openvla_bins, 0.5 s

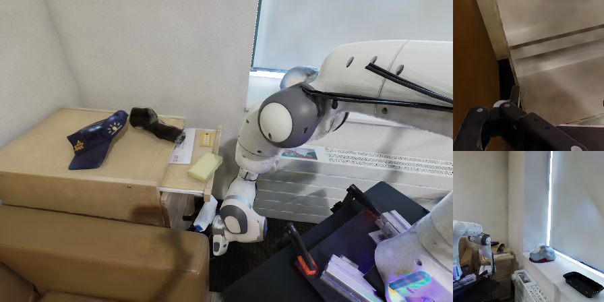R -190 293 846, -91 12 39, 30 -46 84, 89. Camera 485, 6 -77 -63

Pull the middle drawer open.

167 129 130 123 137 117 254
